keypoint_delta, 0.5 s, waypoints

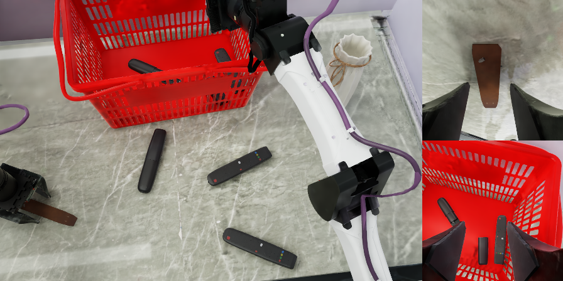R 18 591 601, -40 35 85, 90 0 43, 54. L -395 853 256, 1 100 0, 33 0 94, 56. Camera 870, 0 90 44, 100 0 0

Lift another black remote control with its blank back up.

R531482472488507487492505499 L513463500497498501492501513
